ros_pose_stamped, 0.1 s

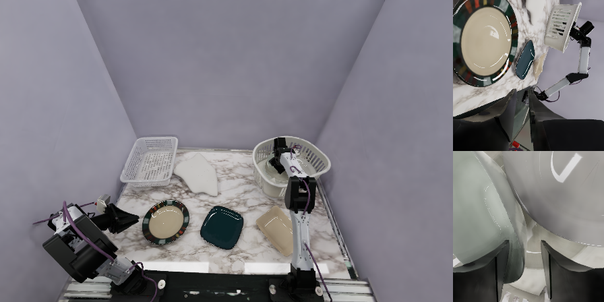R 585 -323 57, 45 -33 -83, -78 -60 -19, 48. L 198 349 167, 63 -62 -46, 33 -32 89, 19. Camera -127 -23 902, 71 1 -71, 3 -100 2
right_pose: {position: {x: 0.5854, y: -0.3225, z: 0.0571}, orientation: {x: 0.847, y: -0.446, z: 0.288, w: 0.041}}
right_gripper: {position: 0.0480}
left_pose: {position: {x: 0.1982, y: 0.3491, z: 0.1666}, orientation: {x: 0.788, y: 0.331, z: 0.201, w: 0.478}}
left_gripper: {position: 0.0187}

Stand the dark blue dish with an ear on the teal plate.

right_pose: {position: {x: 0.5851, y: -0.3226, z: 0.0608}, orientation: {x: 0.846, y: -0.446, z: 0.291, w: 0.040}}
right_gripper: {position: 0.0491}
left_pose: {position: {x: 0.1984, y: 0.3493, z: 0.1668}, orientation: {x: 0.789, y: 0.330, z: 0.201, w: 0.478}}
left_gripper: {position: 0.0176}
